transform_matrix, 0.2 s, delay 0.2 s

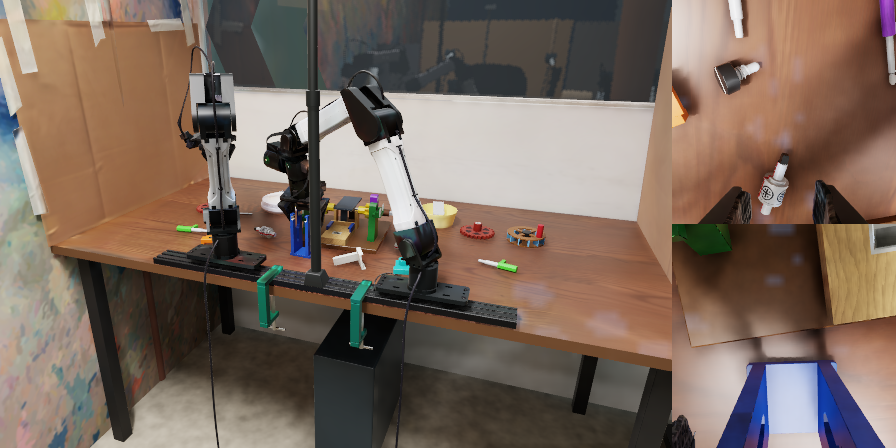R 185 108 90, 26 -1 -97, -6 -100 -1, 79. L 204 381 207, 20 14 -97, 98 4 21, 30. Camera -982 -405 575, 88 32 -36, 34 -94 0
right matrix: 0.964 -0.059 0.259 0.185 -0.059 -0.998 -0.009 0.108 0.259 -0.007 -0.966 0.090; gripper: 0.079
left matrix: -0.066 0.978 0.199 0.204 0.990 0.038 0.138 0.381 0.128 0.206 -0.970 0.207; gripper: 0.030

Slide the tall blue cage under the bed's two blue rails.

right matrix: 0.966 -0.058 0.252 0.184 -0.058 -0.998 -0.007 0.109 0.252 -0.008 -0.968 0.090; gripper: 0.075
left matrix: -0.066 0.978 0.199 0.204 0.990 0.038 0.139 0.381 0.128 0.206 -0.970 0.207
